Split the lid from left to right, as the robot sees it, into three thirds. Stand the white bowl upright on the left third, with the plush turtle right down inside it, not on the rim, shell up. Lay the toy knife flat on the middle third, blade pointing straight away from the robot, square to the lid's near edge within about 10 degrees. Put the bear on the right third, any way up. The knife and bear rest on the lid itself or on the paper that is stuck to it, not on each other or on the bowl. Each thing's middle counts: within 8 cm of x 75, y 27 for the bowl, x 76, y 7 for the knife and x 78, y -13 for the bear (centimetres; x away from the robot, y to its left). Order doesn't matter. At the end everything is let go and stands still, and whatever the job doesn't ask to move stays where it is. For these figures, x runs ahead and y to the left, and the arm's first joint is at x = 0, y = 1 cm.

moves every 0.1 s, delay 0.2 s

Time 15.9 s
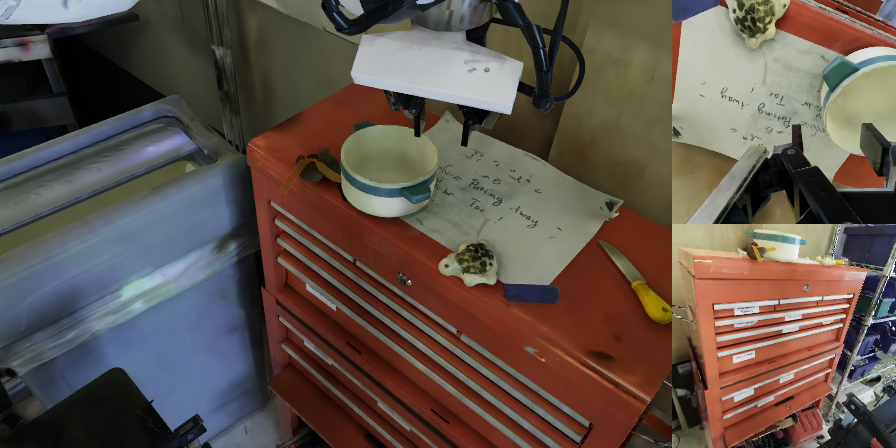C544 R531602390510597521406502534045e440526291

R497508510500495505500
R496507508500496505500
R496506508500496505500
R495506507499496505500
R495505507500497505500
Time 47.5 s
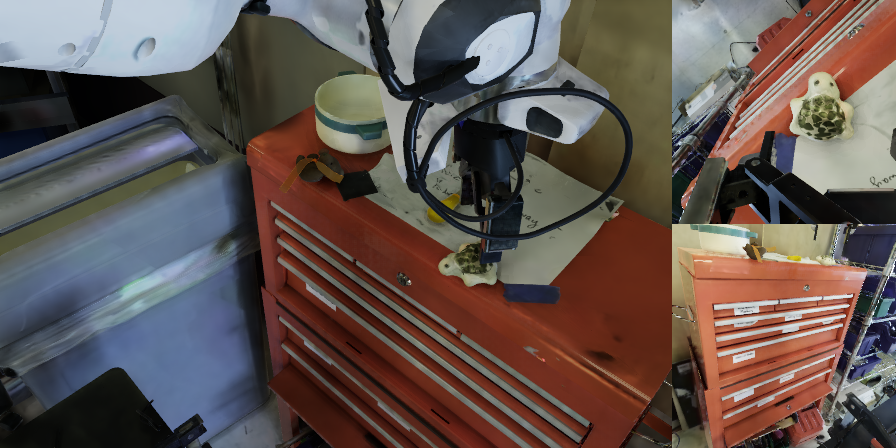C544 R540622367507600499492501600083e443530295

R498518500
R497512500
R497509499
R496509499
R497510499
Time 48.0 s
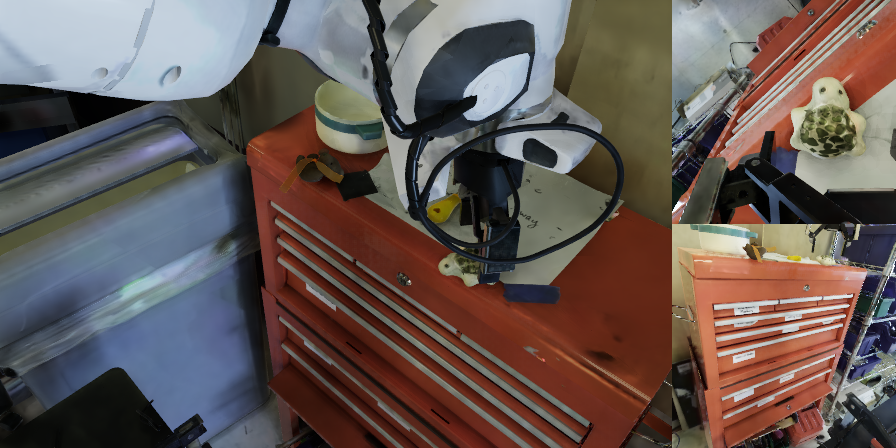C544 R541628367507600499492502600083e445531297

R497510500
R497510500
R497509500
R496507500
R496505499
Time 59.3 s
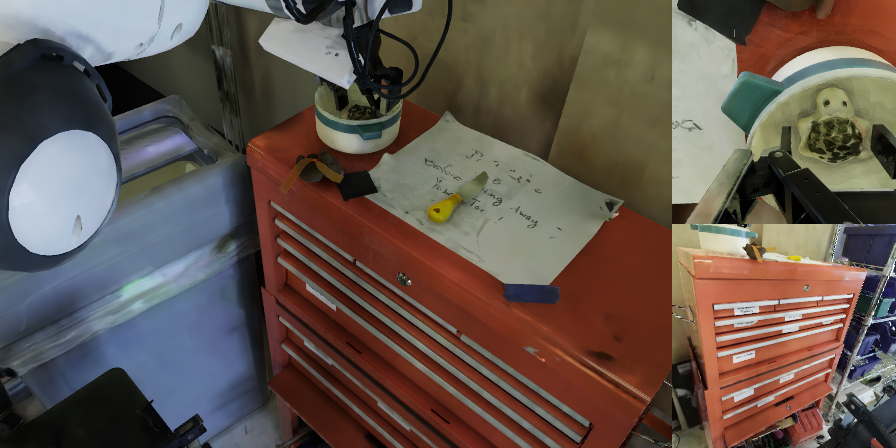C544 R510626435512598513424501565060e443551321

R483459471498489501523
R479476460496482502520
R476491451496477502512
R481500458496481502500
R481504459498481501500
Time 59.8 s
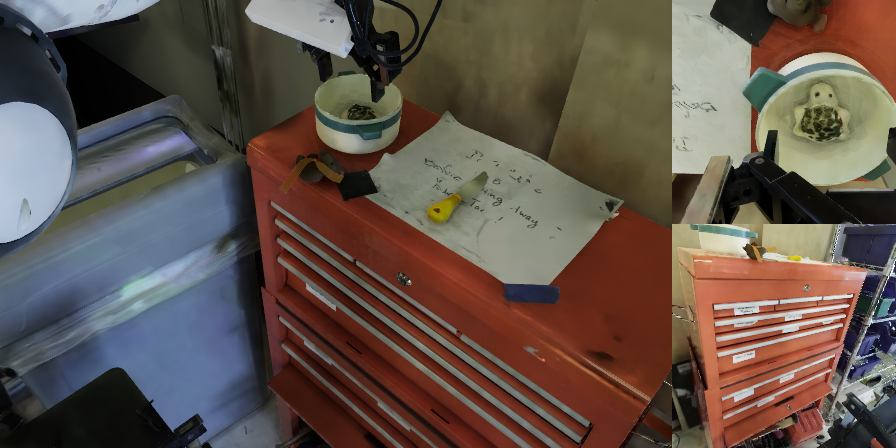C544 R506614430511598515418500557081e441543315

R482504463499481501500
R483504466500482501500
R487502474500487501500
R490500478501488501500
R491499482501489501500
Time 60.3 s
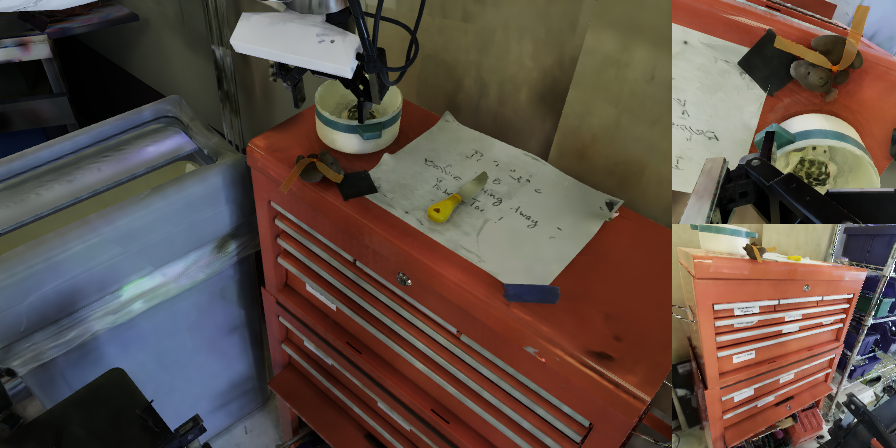C544 R499615417507599512408502539083e437533305

R493499485502490501500
R494498487502491501500
R496498489502492501500
R496497491502493501500
R497497492502493501500
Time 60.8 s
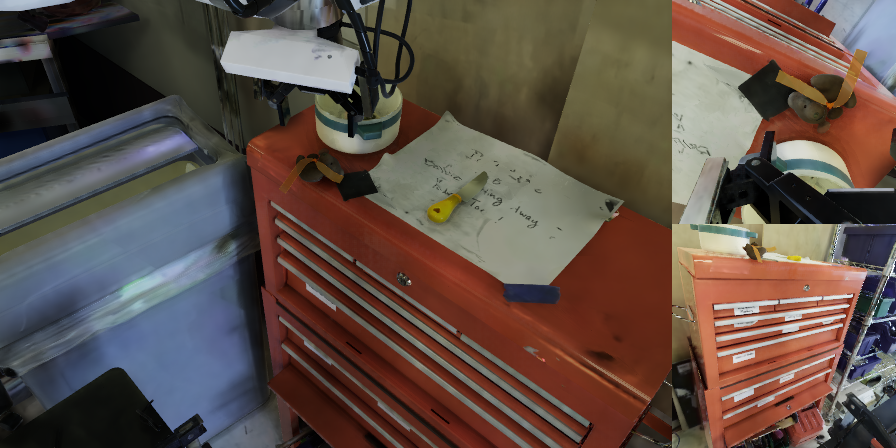C544 R495616410505599511404502528083e434528300

R497497493502493501500
R499497495503494501500
R500496498503495501500
R501496500503497501500
R502496502502498501500
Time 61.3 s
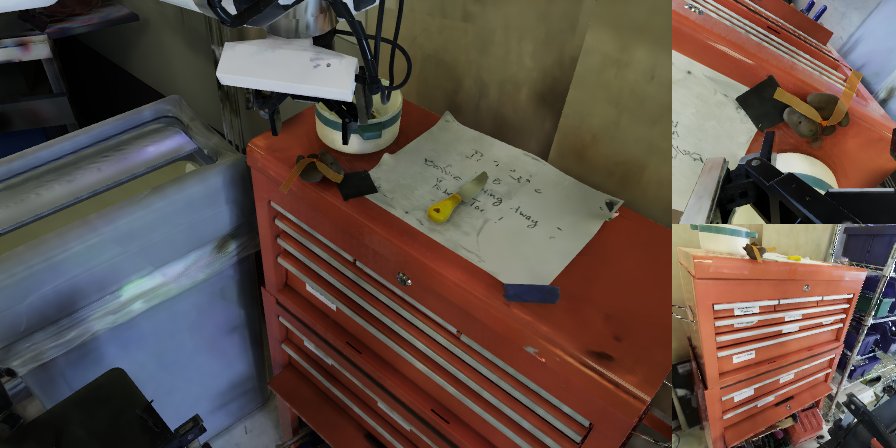C544 R493616406504599511402501522083e433526297

R503496503502498501500
R503496504502498501500
R503496504
R503497503
R502497503
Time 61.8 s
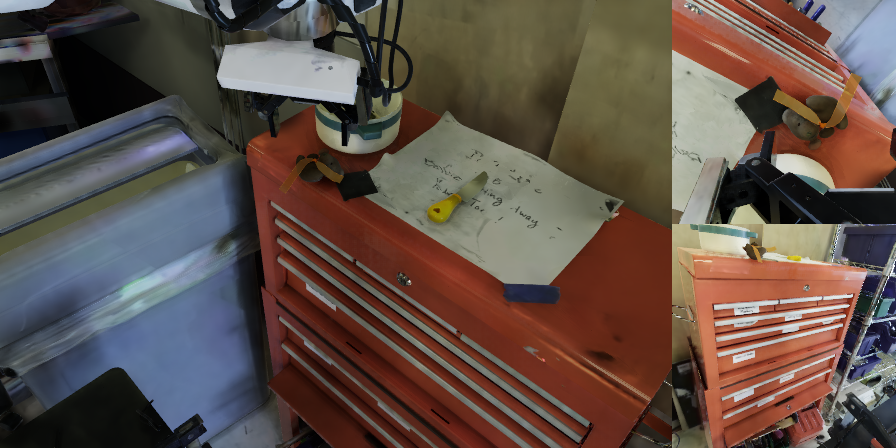C544 R493616406503599513402501520083e433526296

R501498503
R500499503
R500500502
hold
hold
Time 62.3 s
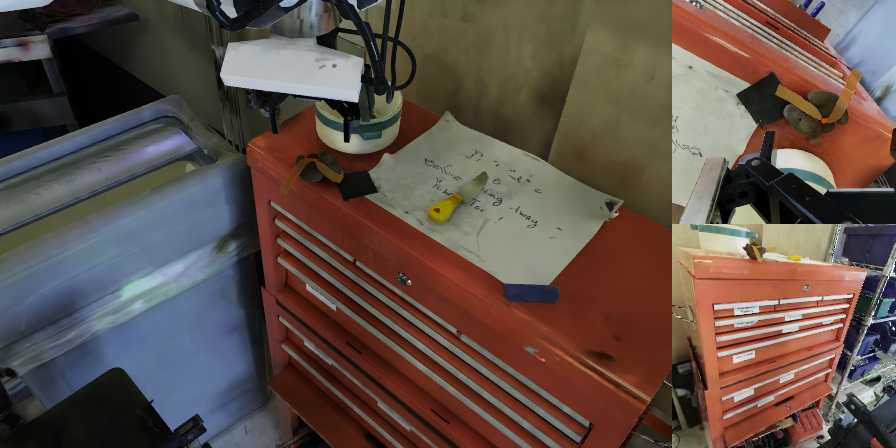C544 R493615407503599514402500520083e433526296

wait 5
R501514502
R502524503
R502527503
R502528504
R502525504
R501521503
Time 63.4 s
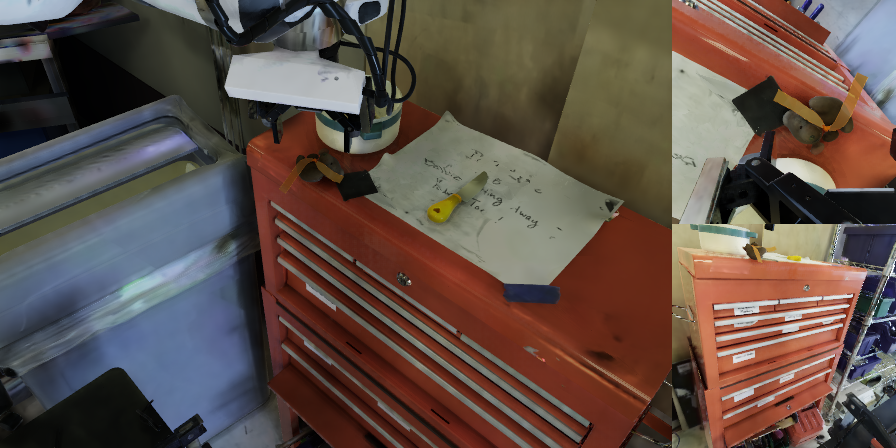C544 R494620407502599512402500520083e434527298

R500517501
R500511500
R499509499
R499508499
R499510499
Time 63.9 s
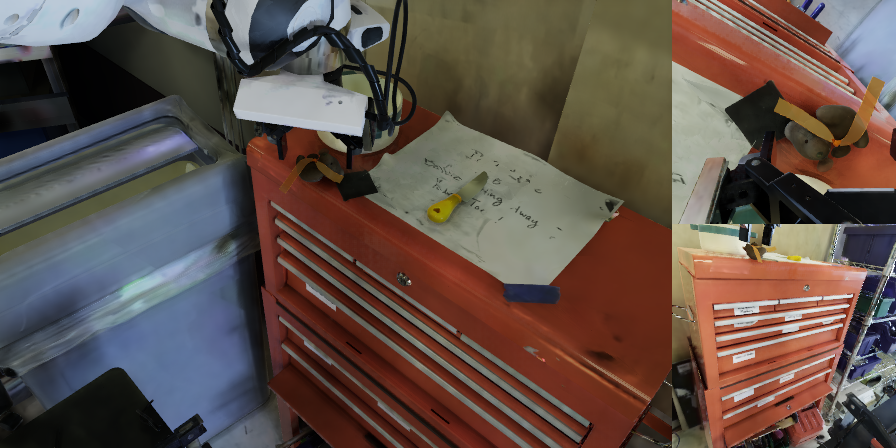C544 R494627409502599512402499520083e436530300

R499510499
R499510500
R499509500
R499506499
R498504499
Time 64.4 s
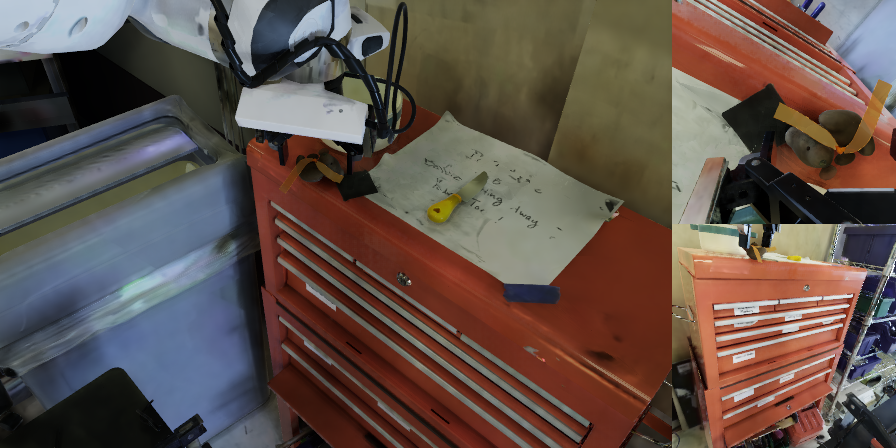C544 R495630409502599512402499520083e437530301

R498502498
R498502498
R498502498501500499460
R498502498501500499460
R498501498501500499460
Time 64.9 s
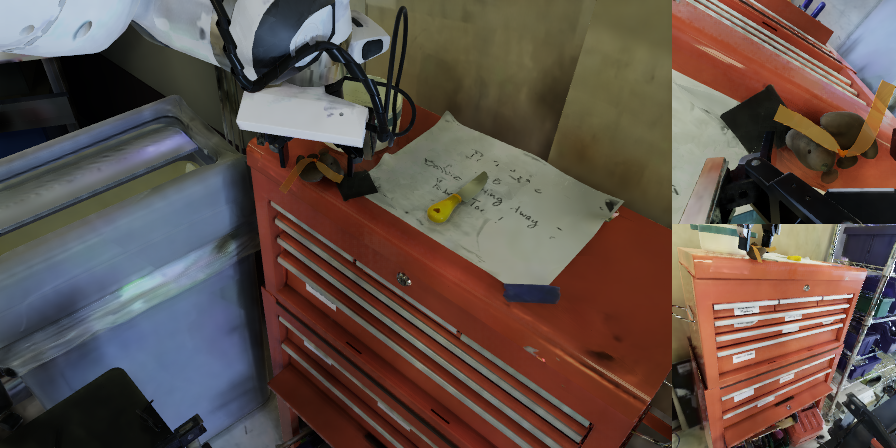C544 R495631409502599513402499520080e437531302

R498500498501500499460
R498498497501500499460
R498497497500500499460
R498497497500500500460
R499498498500500500460
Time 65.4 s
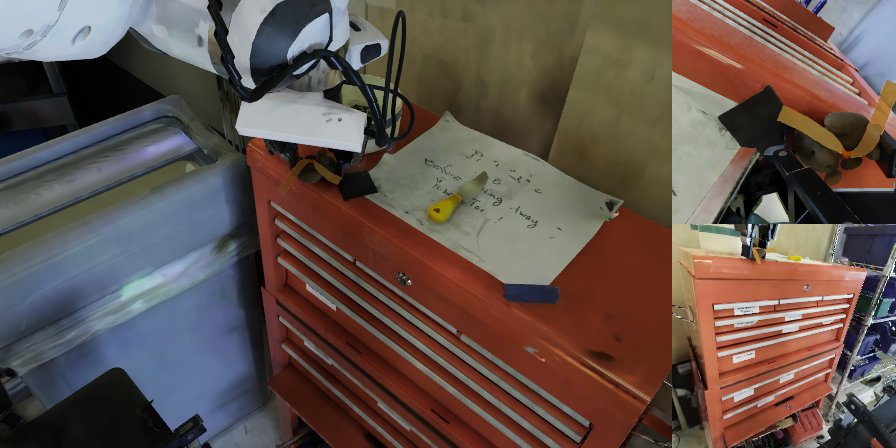C544 R495632409503599514402500520055e437530301

hold
hold
hold
hold
hold
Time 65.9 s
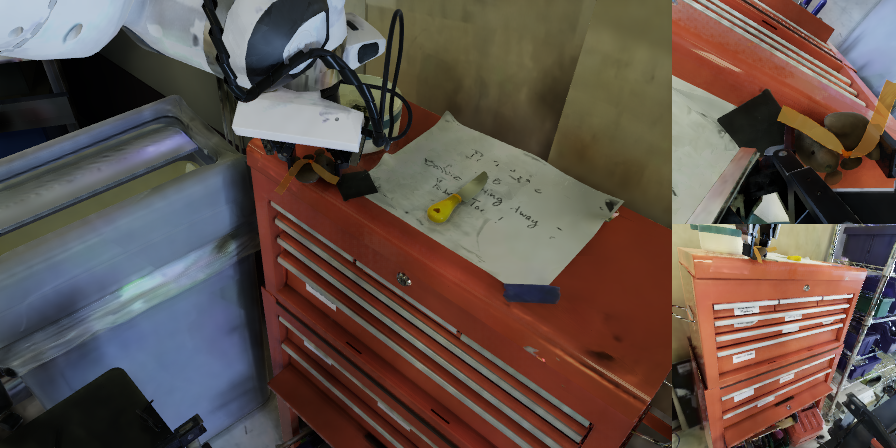C544 R494631409503599514402500520055e436529300

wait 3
R502484500
R504469499
R516465492499502500490
R528468484498505501490
R535476480498506501490
R540487478498507501490
R541495478498507502490
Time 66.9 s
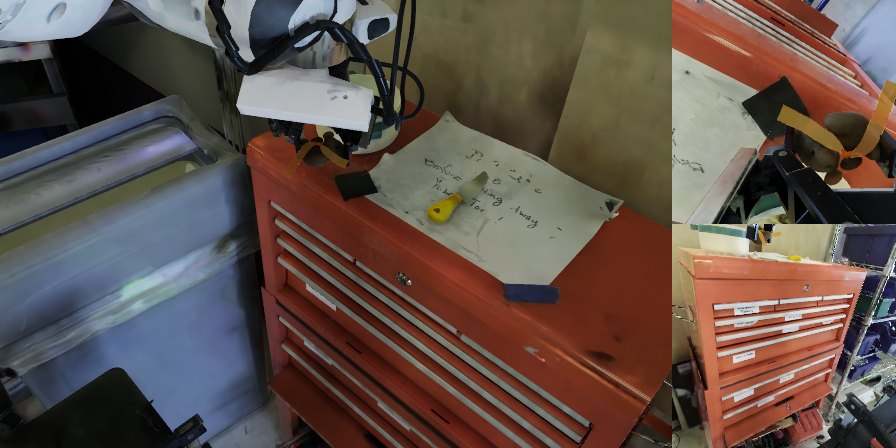C544 R499623407504599515403501522055e435528298

R541499478498507502490
R530500485498505502490
R530500487499504502490
R532501488499505503490
R539502485499506503490
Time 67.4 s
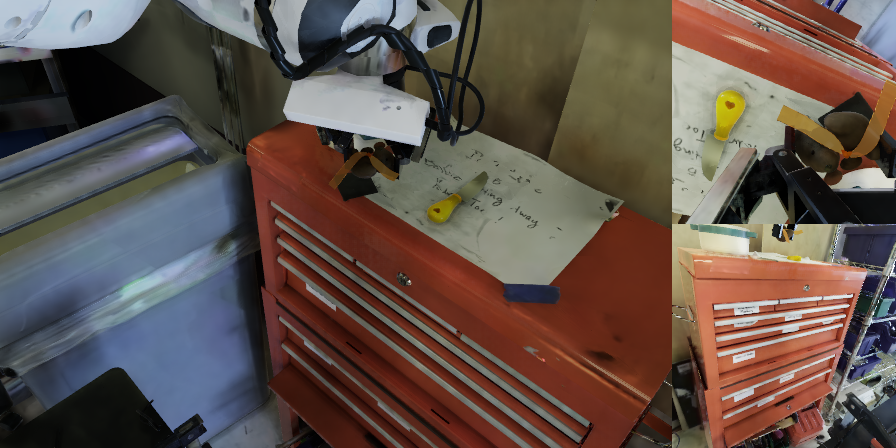C544 R513620397507599514405502532055e438528295

R532503489499504503490
R534504489499504502490
R536504489499505502490
R540503487499506502490
R532503490499504503490
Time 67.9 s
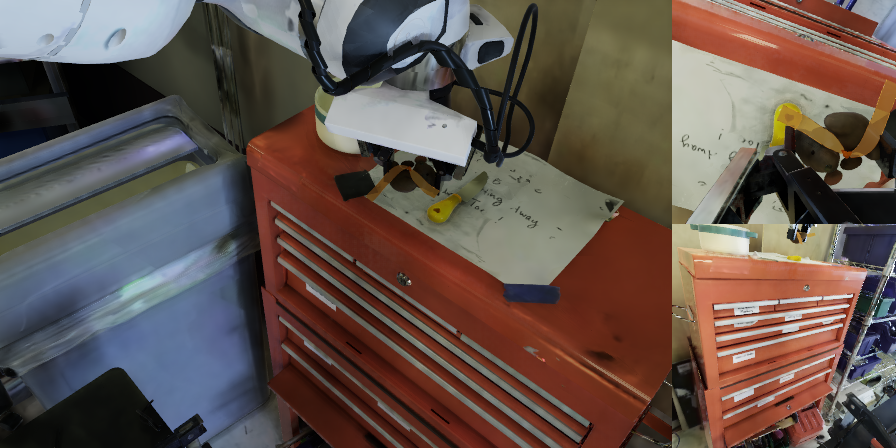C544 R525620390508599513408502539055e441529294

R534503489499504503490
R536504489499505503490
R541504487499506502490
R533504491499504502490
R535504490499504503490
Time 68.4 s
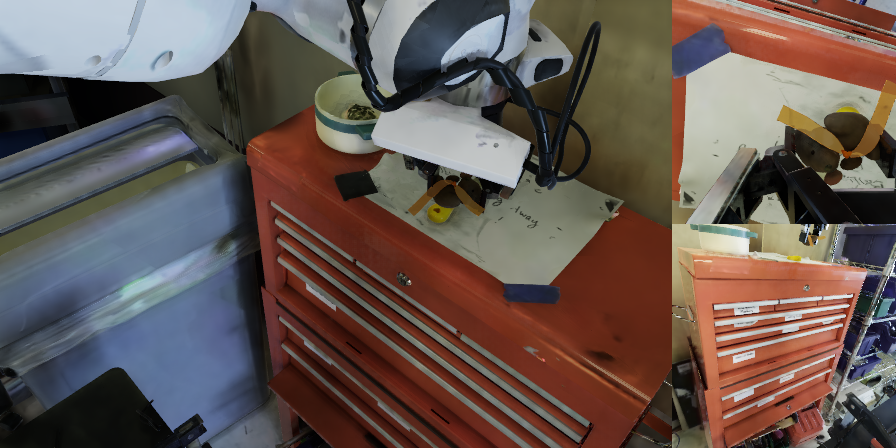C544 R538620382509599513412502547055e446531294

R536504489499505503490
R542503487499506503490
R534504490499504502490
R536505490499504502490
R537505490499504502490
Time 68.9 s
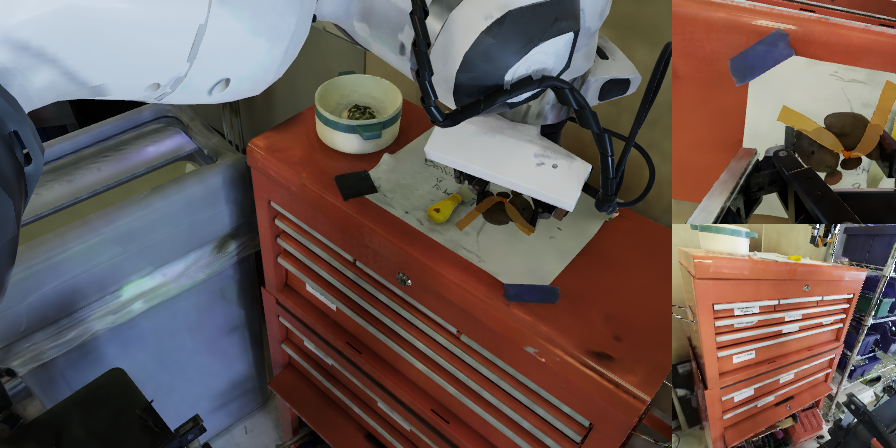C544 R551620375509599512416502554055e451534295

R541505487499505503490
R534505491500504503490
R536506490500505502490
R538506490500507502490
R539506489499507502490
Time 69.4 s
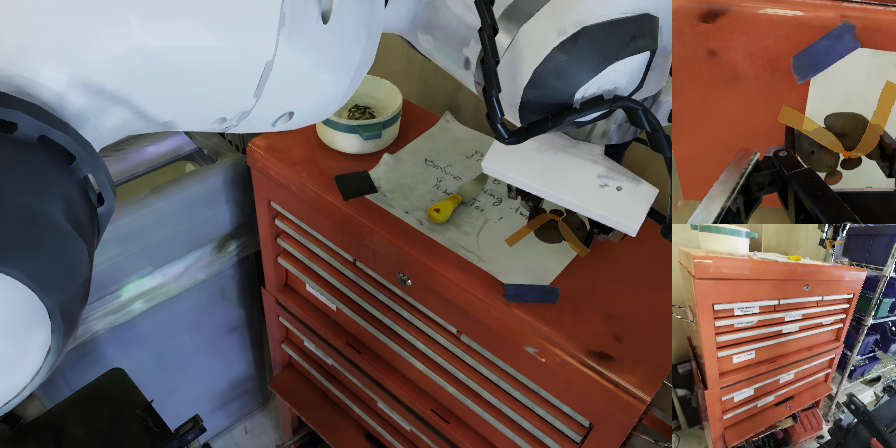C544 R563620368510599511420501560055e457538295

R531506492499506502490
R525514496499505502490
R517520500500503503490
R513522501500502503490
R511521501
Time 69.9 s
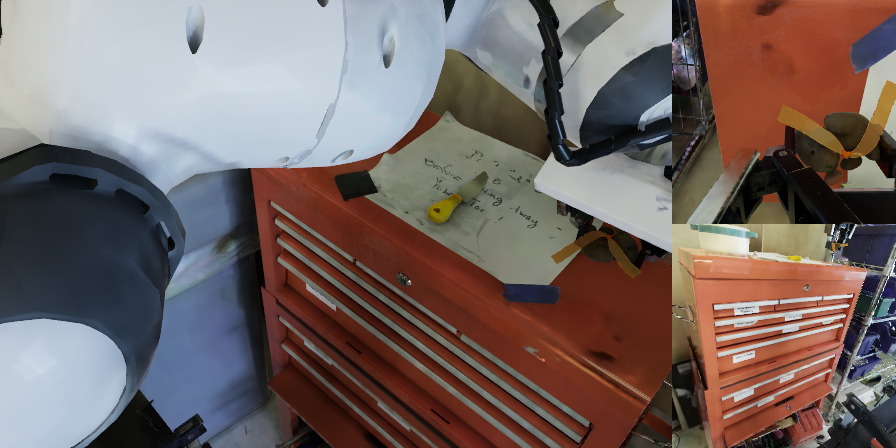C544 R575621362511599511424502565055e463544296

R511518501
R509515502
R507513504
R505514505
R505514506
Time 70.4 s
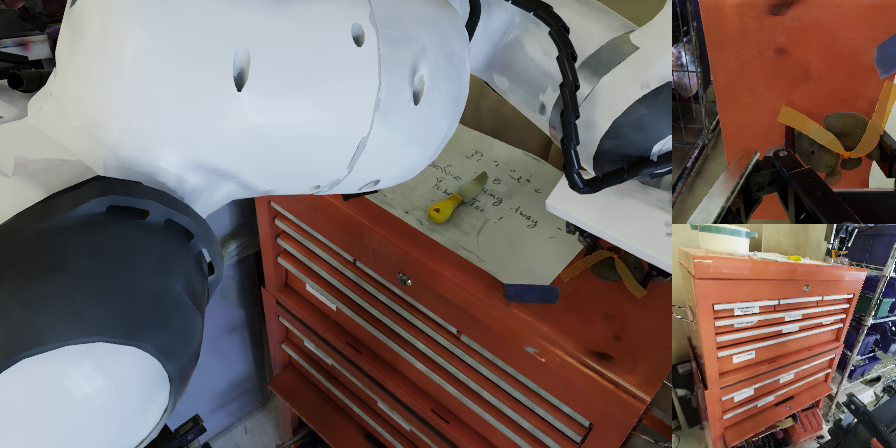C544 R577627360510599510425501566055e466547296

R505513506
R505513506
R505510505
R504508505
R504507505
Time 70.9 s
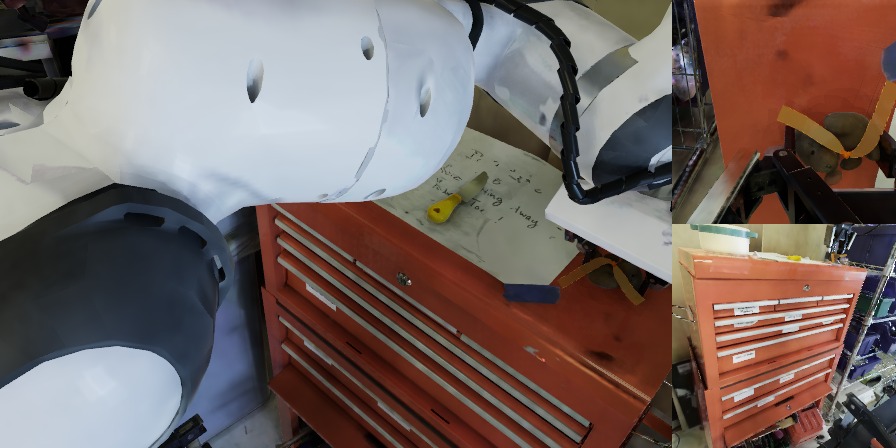C544 R578630360509599510425500566055e467548297

R504506505
R504506505500499500515
R504506505500499500515
R504506505500499500515
R503505504500499500510
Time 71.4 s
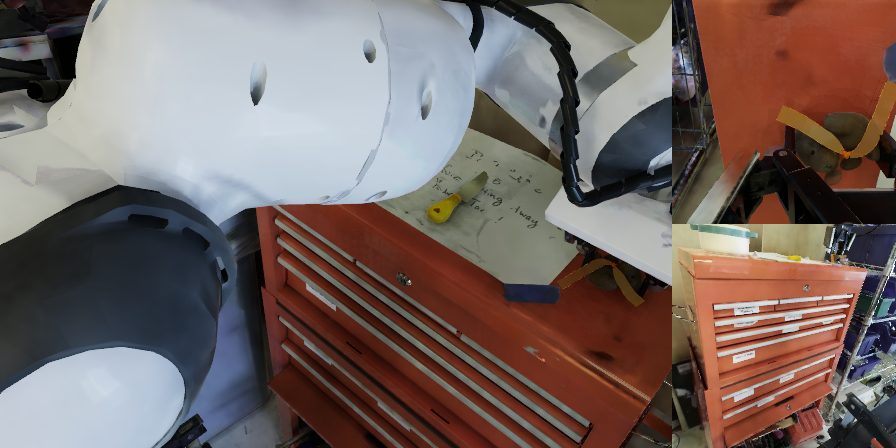C544 R578630361509599510425500566057e467549297

R502502503
hold
hold
R498498499
R497499499
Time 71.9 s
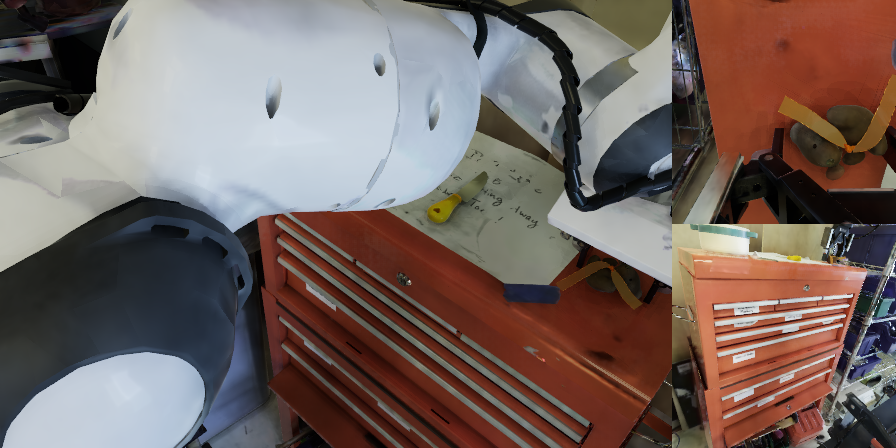C544 R579632362510599510425501566070e468551298

R497500498
R497500498
R497500498
R497500498
R497500498
R497500498
R497500498
R498500499
R498499499
R498499499
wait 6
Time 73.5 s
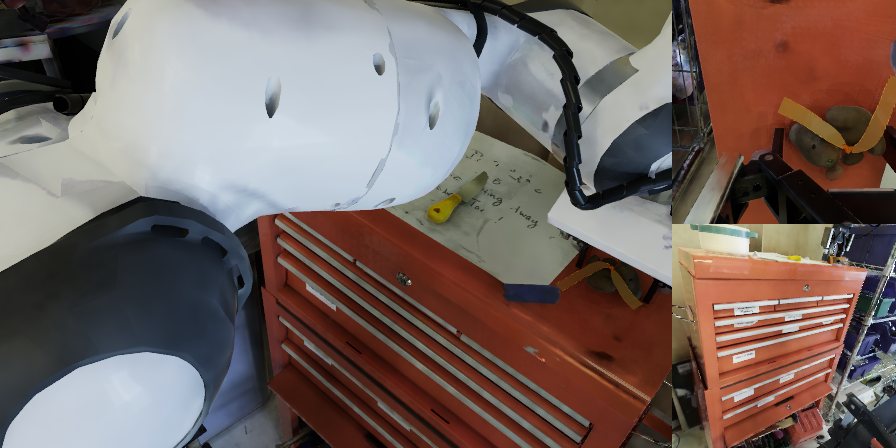C544 R579631362509599510425500566070e468551298

hold
hold
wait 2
R499481499
R497462497
R483445501501501499513
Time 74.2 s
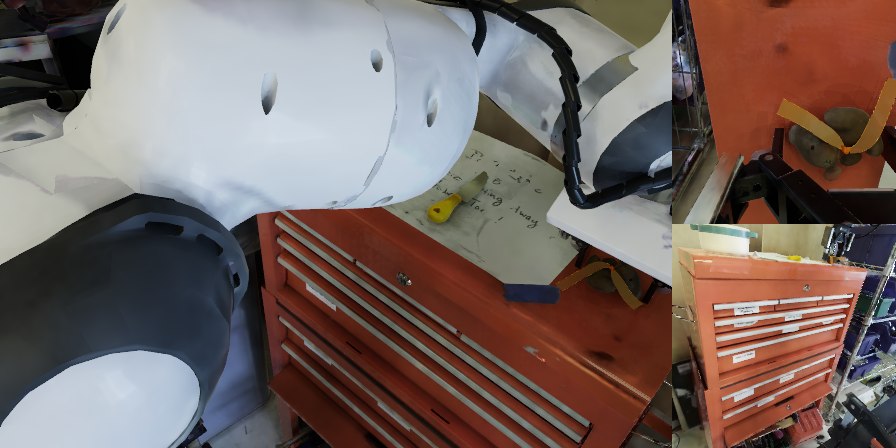C544 R578631361509599510425500566070e467549297

R471436506502501499513
R462446510502502498511
R456461512501503499500
R454474512501503499500
R467487507500503499500
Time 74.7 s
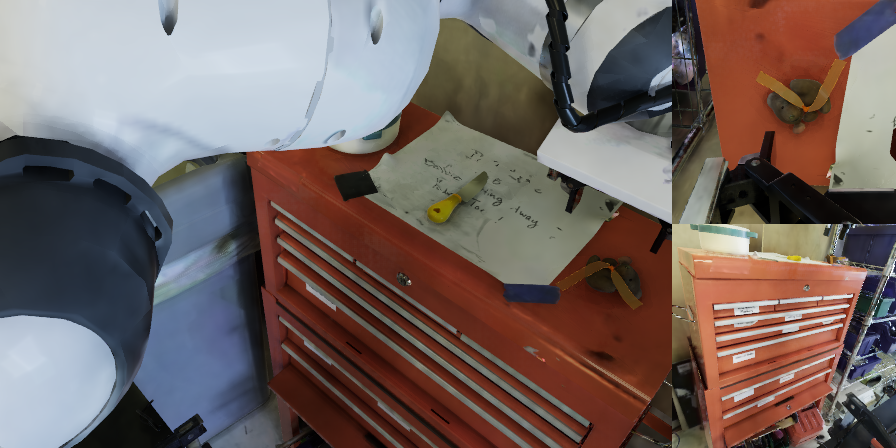C544 R571612365511599513424500565083e461542295

R470488506500504498500
R472485507500504496500
R469482510501504495500
R475484508501504495500
R474482509501504495500
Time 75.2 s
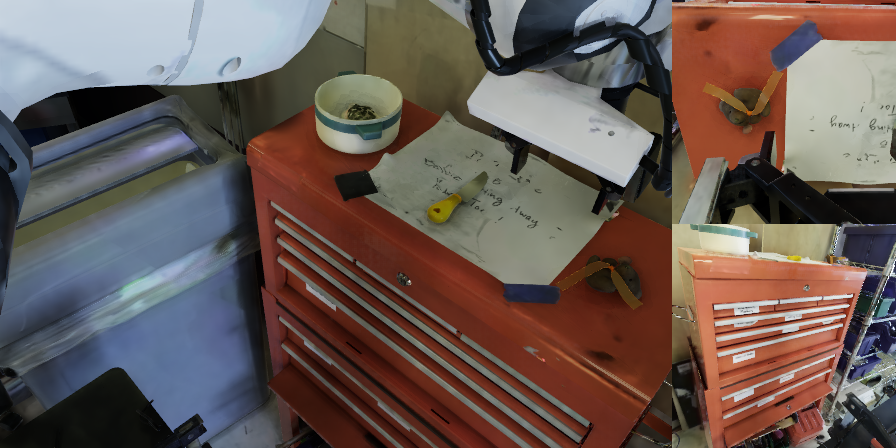C544 R557605370510598515424498565083e451533292

R473481509501504495500
R470478511501504495500
R477482509501504496500
R476481510501504495500
R476480511502504495500
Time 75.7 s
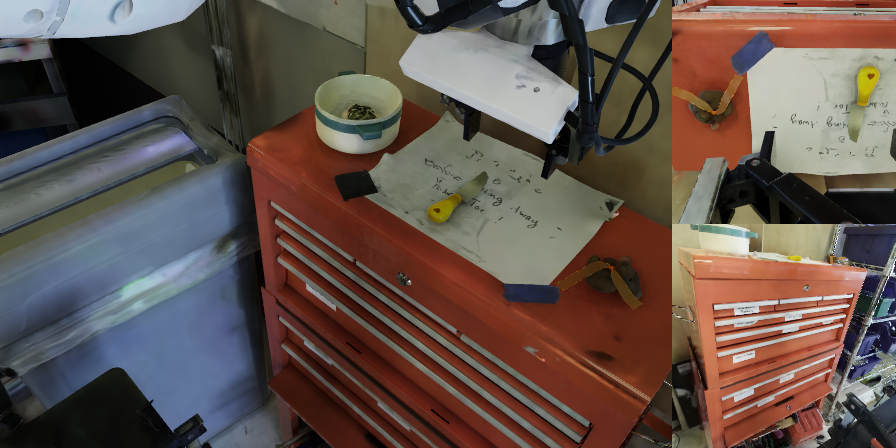C544 R544598376512598517425498566083e443527289

R474480512502505495500
R479482510502504495500
R482483509501504495500
R486485508501504495500
R489487507501504495500
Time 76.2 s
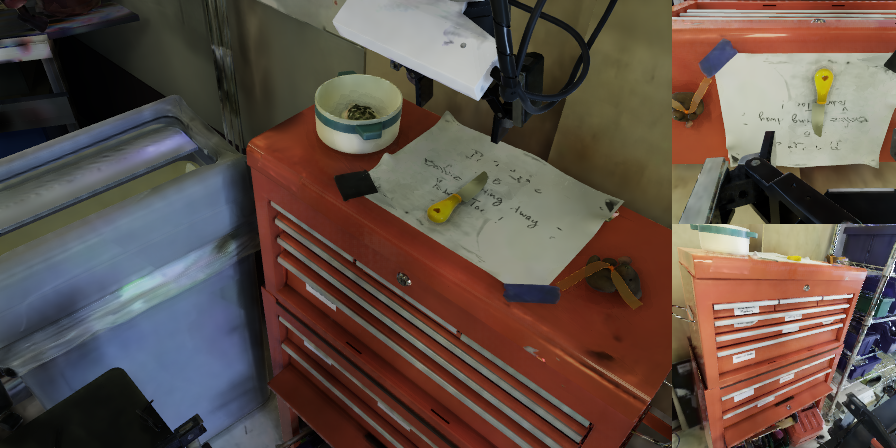C544 R532591381513597519425498566083e436523286

R492488507501504496500
R495490506501504496500
R499491506501504496500
R501492505501504496500
R501492505501504496500
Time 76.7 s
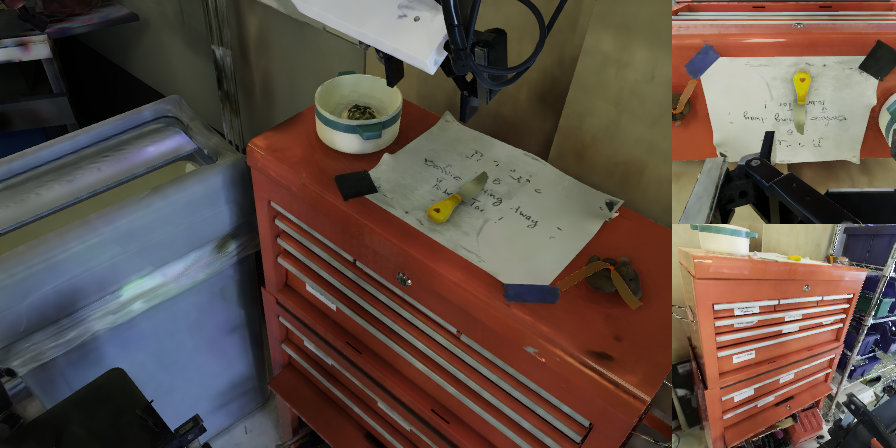C544 R525587383515597519425498567083e432521284

R501492505501504496500
R501492505501504496500
R503493505501503496500
R506494504501503496500
R508495503501503496500
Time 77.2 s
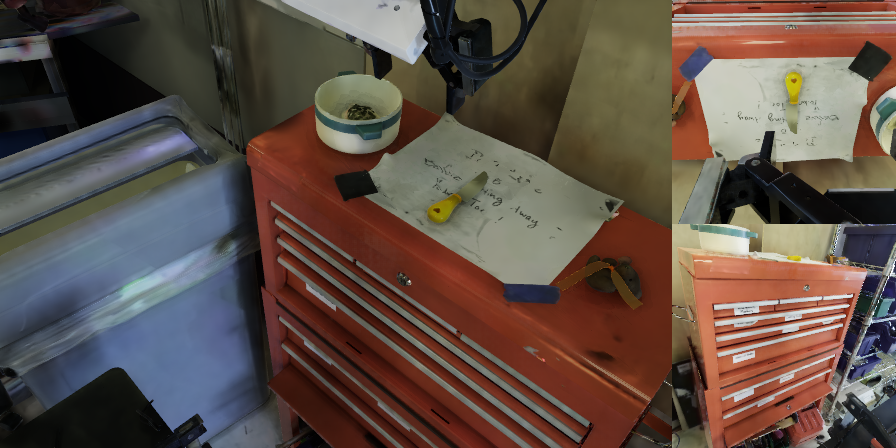C544 R521585385515597520426498567083e430520283

R509496503501504496500
R510497503500504496500
R508497503500503497500
R505498503
R503499503
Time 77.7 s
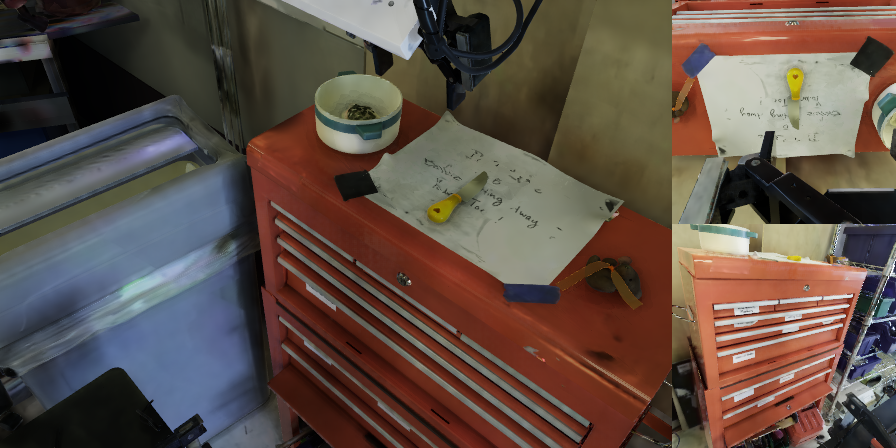C544 R522585385518596520427499568083e430520282

R503500502
R502500502
R502500502
R502500502
R502500502
R502500502
R502500501
hold
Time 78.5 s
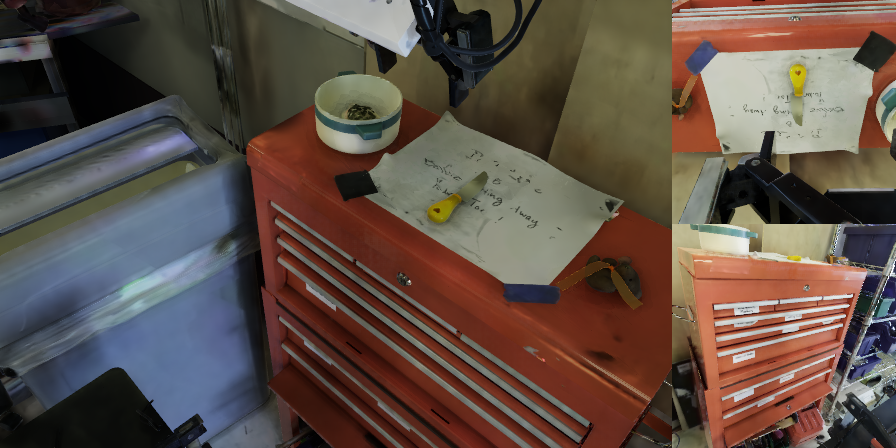C544 R523584385519596520428500569083e430520282

hold
hold
hold
hold
hold
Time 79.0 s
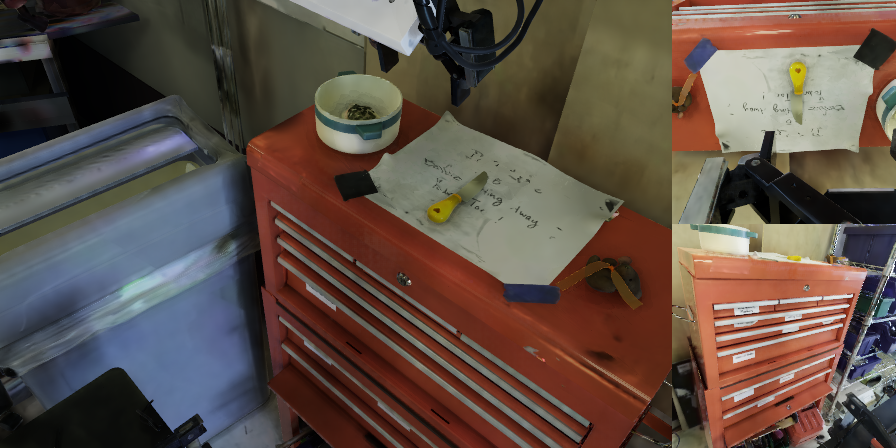C544 R523584386519596520428500569083e431520283

hold
hold
hold
hold
hold
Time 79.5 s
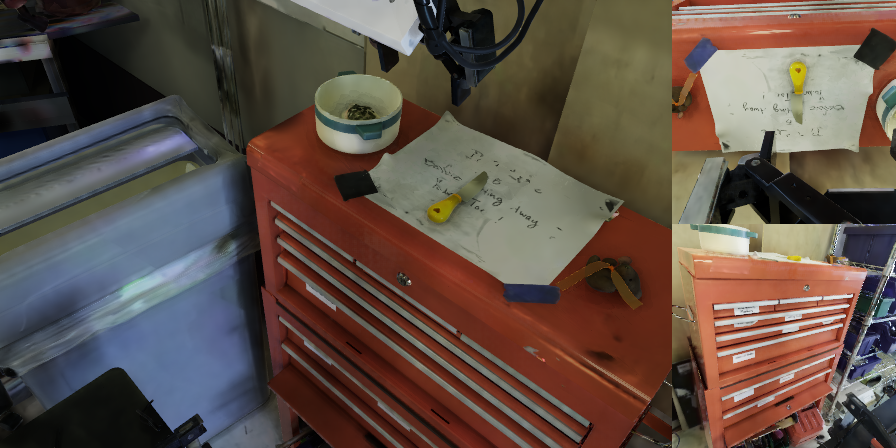C544 R524584386519596520428500569083e431520283

hold
hold
hold
hold
hold
